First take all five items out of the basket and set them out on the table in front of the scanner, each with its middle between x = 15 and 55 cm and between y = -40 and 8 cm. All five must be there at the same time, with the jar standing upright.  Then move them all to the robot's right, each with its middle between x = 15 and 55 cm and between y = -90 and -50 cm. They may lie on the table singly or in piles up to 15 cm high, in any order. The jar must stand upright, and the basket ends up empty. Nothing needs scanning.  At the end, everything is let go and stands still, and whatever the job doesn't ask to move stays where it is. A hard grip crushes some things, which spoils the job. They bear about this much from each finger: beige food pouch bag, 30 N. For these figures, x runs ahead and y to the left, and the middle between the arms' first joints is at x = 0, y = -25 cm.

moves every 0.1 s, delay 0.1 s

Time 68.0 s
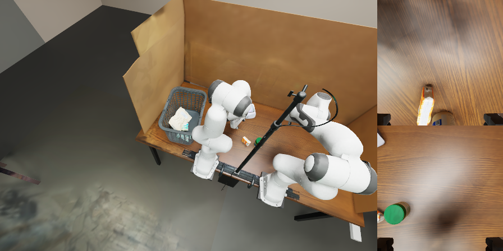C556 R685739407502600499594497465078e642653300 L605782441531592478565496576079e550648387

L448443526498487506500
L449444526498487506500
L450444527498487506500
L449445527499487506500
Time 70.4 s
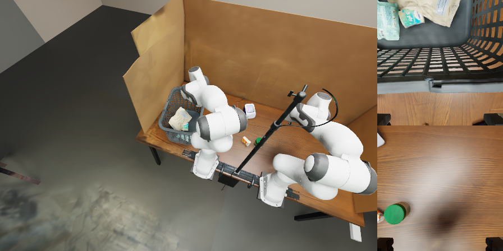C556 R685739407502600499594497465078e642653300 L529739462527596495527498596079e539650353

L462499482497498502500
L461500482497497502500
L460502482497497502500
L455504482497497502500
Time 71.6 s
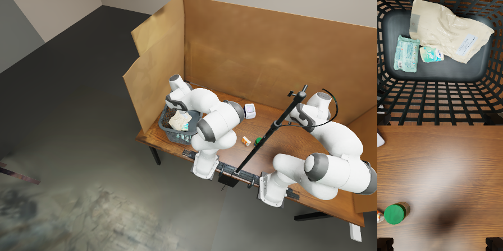C556 R685739407502600499594497465078e642653300 L499747453525597499517497598079e537649357

L490544493496501501500
L493546494497501501500
L496547495
L499552496
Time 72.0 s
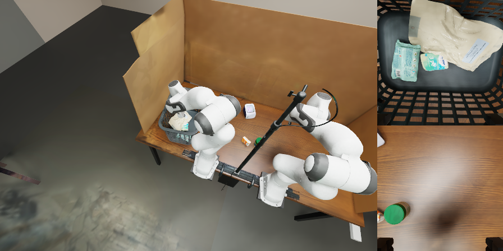C556 R685739407502600499594497465078e642653300 L496759452524597497518498598079e535648365

L501544497
L502545498
L502547499
L501550498
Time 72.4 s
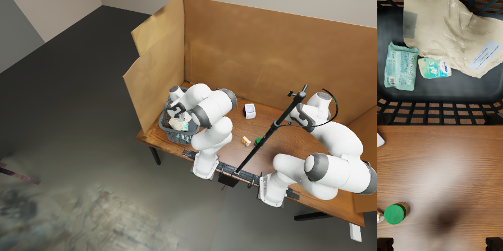C556 R685739407502600499594497465078e642653300 L496771452524597498518498598079e532647374

L501545497
L501542497497500500500
L501536498
L500532498
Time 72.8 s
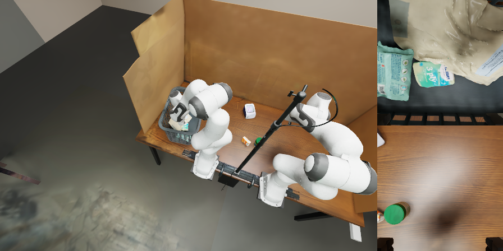C556 R685739407502600499594497465078e642653300 L496783452524597498518498598079e529648386

L500528498
L499524498
L499520499
L499518500
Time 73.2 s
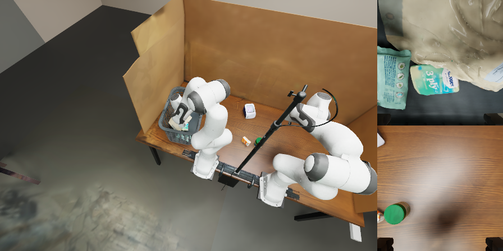C556 R685739407502600499594497465078e642653300 L496789451524597497517498598079e528649394

L500516501
L500516502
L501516502
L501513502
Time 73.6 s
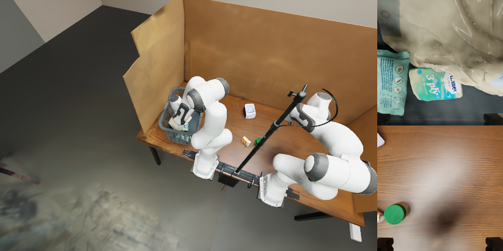C556 R685739407502600499594497465078e642653300 L496793451524597497517498598079e527650398

L501511502
L501508502
L501506502
L502505502
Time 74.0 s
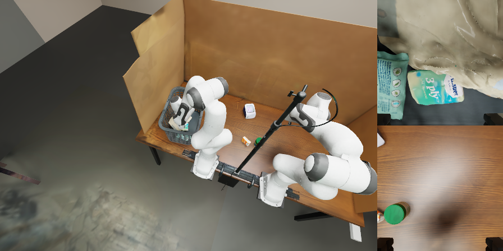C556 R685739407502600499594497465078e642653300 L495794451524597497517499598079e527651400

L502505502
L502505501
L501504501
L500502500
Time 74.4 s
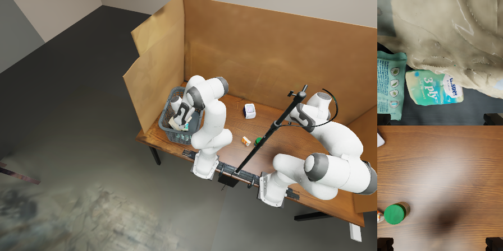C556 R685739407502600499594497465078e642653300 L496795452524597496518499598079e527651401

hold
hold
hold
hold
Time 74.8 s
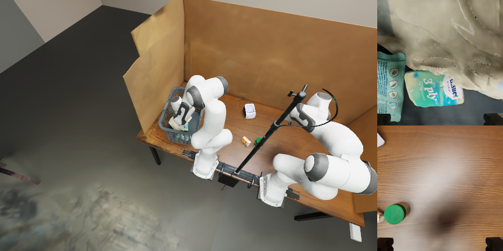C556 R685739407502600499594497465078e642653300 L496796452524597495518500598079e527652403

L501507499500502500500
L501513498500504500500
L502517498500505500500
L503518499499504500500
L503517500499503500500
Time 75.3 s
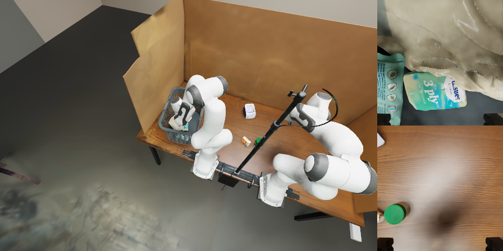C556 R685739407502600499594497465078e642653300 L496798451524597495520500598079e527653405

L503515501
L502513501
L502512500
L501511500
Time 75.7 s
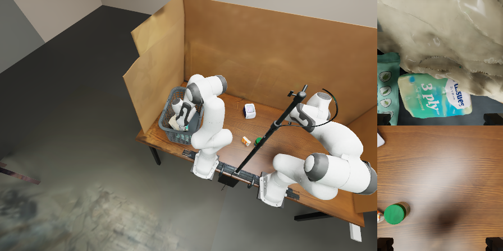C556 R685739407502600499594497465078e642653300 L497802451524597494521501598079e526655410

L501511500
L501508501
L500505501
L499503501
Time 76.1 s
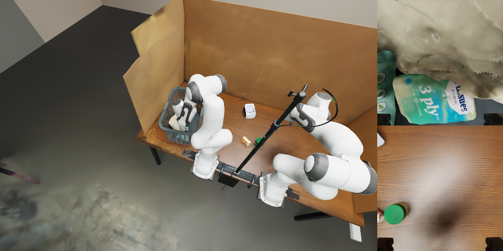C556 R685739407502600499594497465078e642653300 L498805451523597494521501598079e526656413

L498501500
L499501500
hold
L499503500
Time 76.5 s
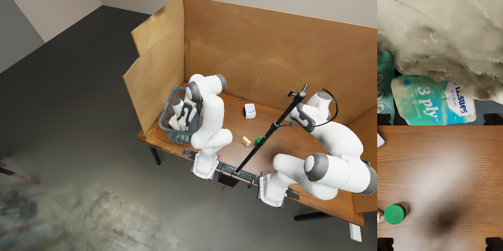C556 R685739407502600499594497465078e642653300 L498805451523597494522501598079e526656413

L500506501
L500508501
L501510500
L501509500
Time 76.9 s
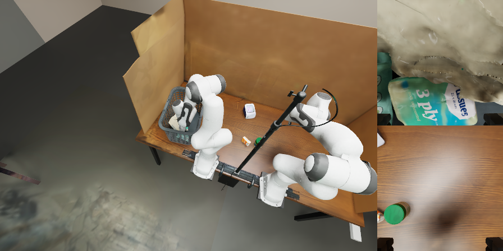C556 R685739407502600499594497465078e642653300 L498807451524597494522500598079e526657415

L501510500
L501510500
L501507500
L500505500
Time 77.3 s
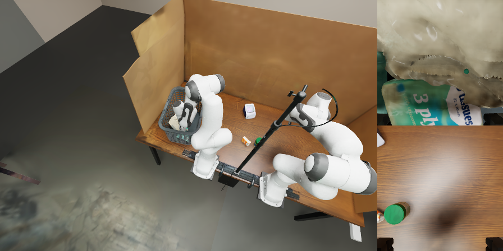C556 R685739407502600499594497465078e642653300 L499809451524597494522500598079e525658417

L500503501500501500495
L499501501501500500495
L499500501501500500493
L499500501500500500493
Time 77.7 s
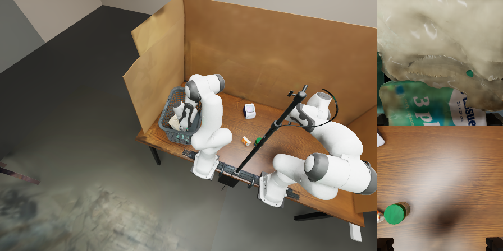C556 R685739407502600499594497465078e642653300 L499810451524597494522500597071e525659418

L500500500500500500493
L500500500500500500493
L500500500500500500495
L500500500500500500495
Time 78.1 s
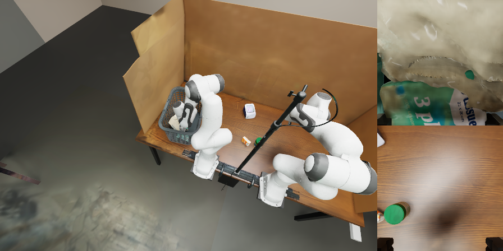C556 R685739407502600499594497465078e642653300 L499810451524597494522500597067e525659418

L500500500500500500506
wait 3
L500494500
L500488500
L500469500
L501450500
L507431501
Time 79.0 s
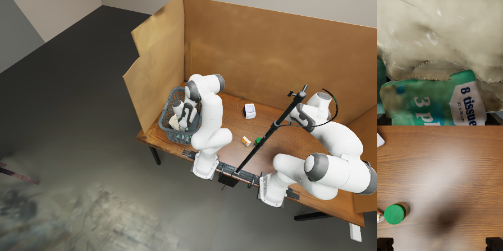C556 R685739407502600499594497465078e642653300 L497808451523597493524501597067e525658415

L515418501
L523411501501497498500
L524433496501497497500
L526434495501497498500
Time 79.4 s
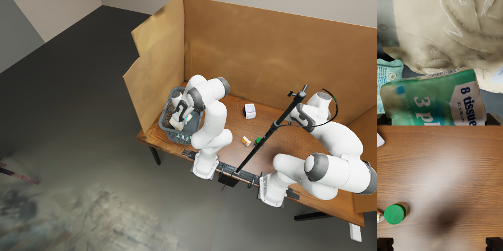C556 R685739407502600499594497465078e642653300 L497789456522597494525501597067e528650397

L527435495
L528428497
L528420500
L526416502
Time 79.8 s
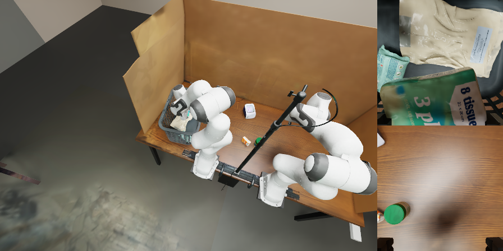C556 R685739407502600499594497465078e642653300 L503770458524597495524499597067e531647377

L530418502
L533423501
L540445499498498501500
L546465498497498501500
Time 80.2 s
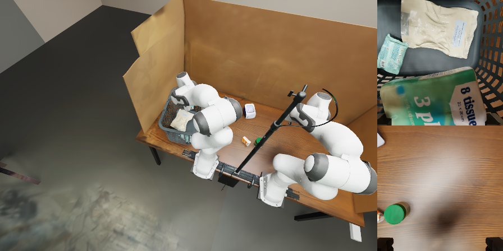C556 R685739407502600499594497465078e642653300 L511747462524597497524497597067e535648361

L551481498497497500500
L541491496496497499500
L541497495497497499500
L543500495497496499500
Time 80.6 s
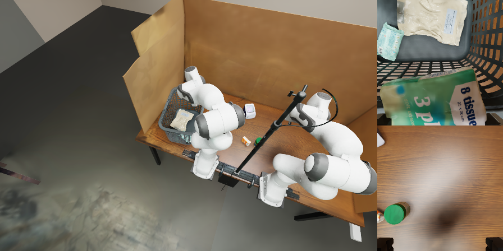C556 R685739407502600499594497465078e642653300 L523740465522597496524498597067e537649356

L549501495497496499500
L541502494498496499500
L542504494499496499500
L542505495499496499500
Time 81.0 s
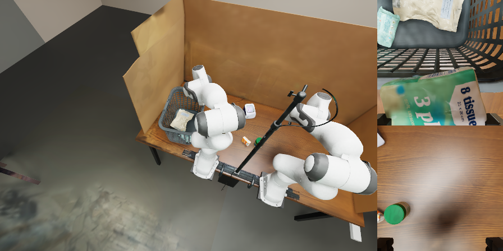C556 R685739407502600499594497465078e642653300 L535740466523597495523500597067e537649356

L547506495499496499500
L539506495499496500500
L539509493500496500500
L540513492500495500500
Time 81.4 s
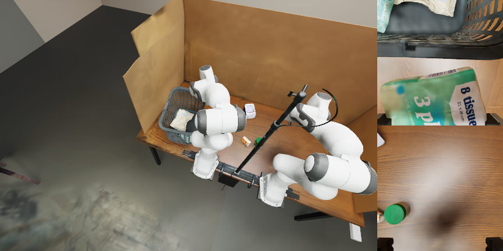C556 R685739407502600499594497465078e642653300 L547741467524597495523500597067e538649357

L544516491499495500500
L536515491499496500500
L536518489499496500500
L536522487499496500500
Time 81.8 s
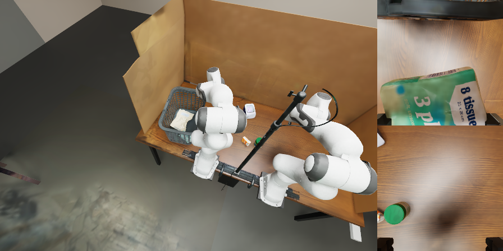C556 R685739407502600499594497465078e642653300 L559744466524597496521499598067e538649357

L539525484499495500500
L531522485498496500500
L529524482498496500500
L528527480499496500500
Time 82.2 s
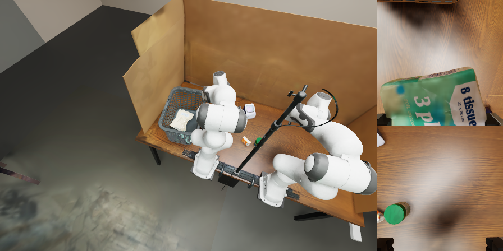C556 R685739407502600499594497465078e642653300 L569750464524597496521499598067e539648360

L530532477499495500500
L524527478499496501500
L522529476499496501500
L521531475499496500500
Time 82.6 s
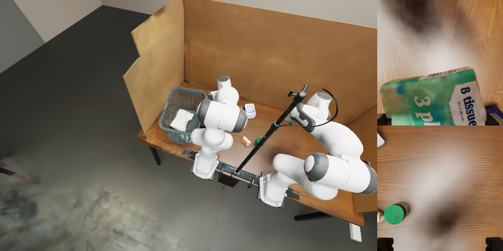C556 R685739407502600499594497465078e642653300 L578758459524597496519499598067e539648362

L522535472499495500500
L517529476499496501500
L517531475499496501500
L518532474499496501500
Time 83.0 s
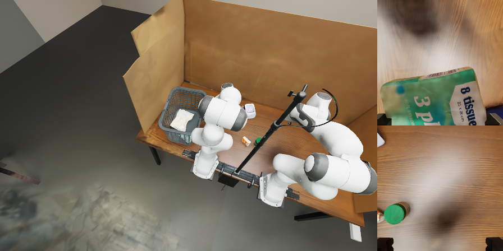C556 R685739407502600499594497465078e642653300 L584766453524597496518499598067e541647366

L520536471499496500500
L516530475499496501500
L516531475499497501500
L516532475499497501500
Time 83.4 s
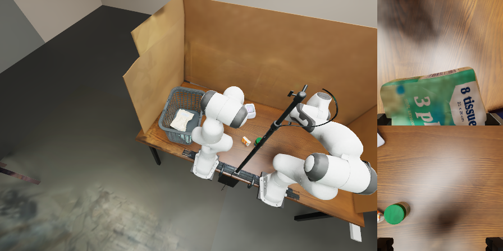C556 R685739407502600499594497465078e642653300 L590775447525597497516499599067e543647372

L519536473499497501500
L514531477
L514533476
L515534477
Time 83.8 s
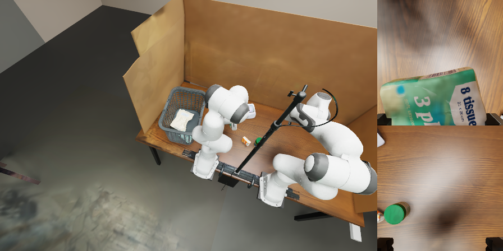C556 R685739407502600499594497465078e642653300 L595783440525597497514500599067e547647380

L519537475500499501500
L517531481
L516535484
L515540488
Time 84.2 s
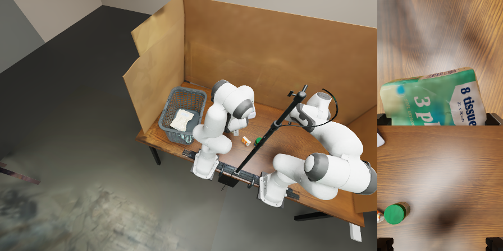C556 R685739407502600499594497465078e642653300 L599792433525597497512500599067e555649389

L515544489
L513539491
L510538496
L507534500
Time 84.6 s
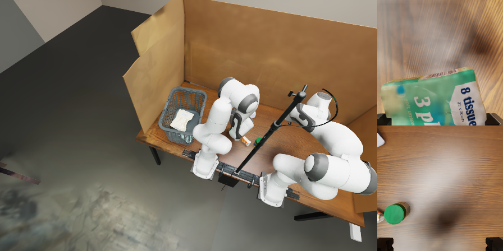C556 R685739407502600499594497465078e642653300 L603802429525597497512500599067e565655400

L505531504
L503527506
L503522506
L503517505
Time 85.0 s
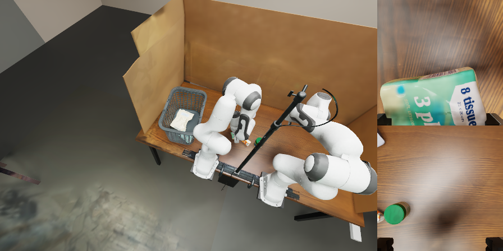C556 R685739407502600499594497465078e642653300 L603811428524597496512501599067e572661408

L503514505
L504512504
L504511504
L505511504
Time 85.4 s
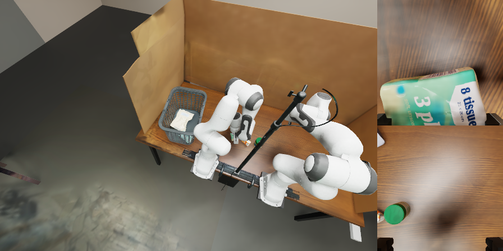C556 R685739407502600499594497465078e642653300 L603815428522597496512501599067e577665410

L505508504
L505505504500499498514
L505503504500499498512
L505501504501499497508
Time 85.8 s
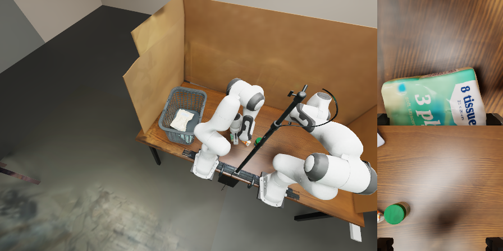C556 R685739407502600499594497465078e642653300 L603817428522598496512501599073e579666411

L504500504
L504500504
L504499503
L503499501
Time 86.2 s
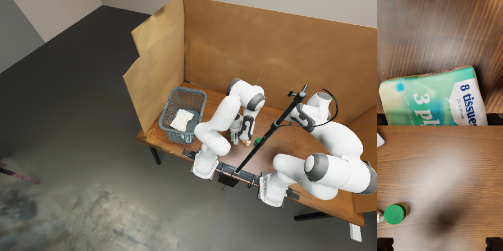C556 R685739407502600499594497465078e642653300 L603817429523597497512500599077e580667411

hold
hold
hold
hold
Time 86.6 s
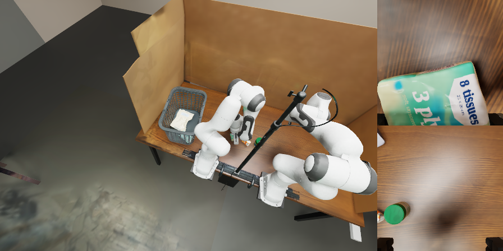C556 R685739407502600499594497465078e642653300 L604818429524597497512500599077e580666410

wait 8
L495481501
L491464501
L485449503
L479439506
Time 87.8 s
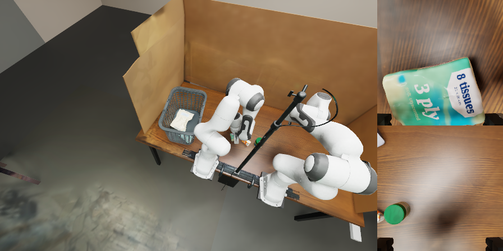C556 R685739407502600499594497465078e642653300 L604814429525597496513501599077e576664409

L470432516501499503500
L462429523502500504500
L457427528501500505500e426464409
L463443520500499504500e441474425
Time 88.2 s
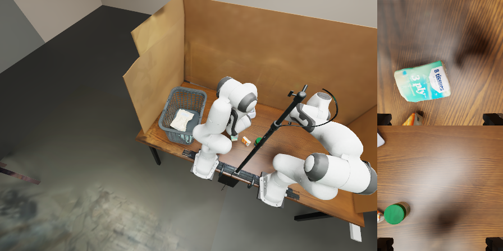C556 R685739407502600499594497465078e642653300 L600798436525597496515500599077e561653397

L459441525501499505500e446482422
L457439529501499506500
L457437533502499506500
L457436535502499506500
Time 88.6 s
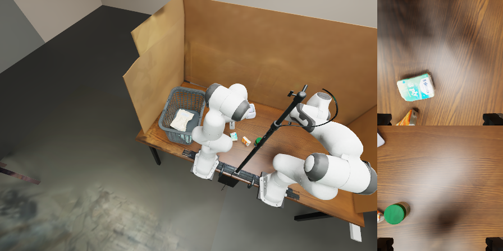C556 R685739407502600499594497465078e642653300 L590782445522597495518501598077e546647379

L459437537502499506500
L457439536502499506500
L454441536502499507500
L446447530501500507500
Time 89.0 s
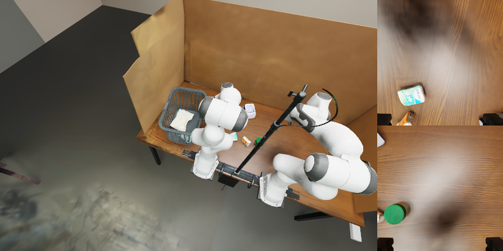C556 R685739407502600499594497465078e642653300 L578763456519598497519500598077e541648363

L439452525501501507500
L440464516501501506500
L443474509501501505500
L447481504501501505500
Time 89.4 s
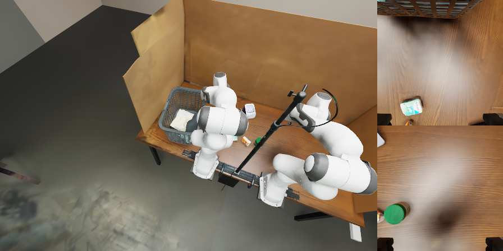C556 R685739407502600499594497465078e642653300 L562749462516599498519499598077e540649356

L460488502500501505500
L459491499500501505500
L457493496500501505500
L451493494500501505500
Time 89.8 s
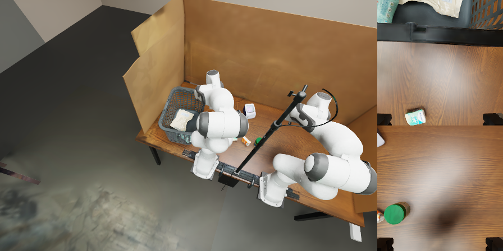C556 R685739407502600499594497465078e642653300 L549746462515599498520499598077e539650352

L458495494500501505500
L457496492501501505500
L455498490501501505500
L450499488500501505500
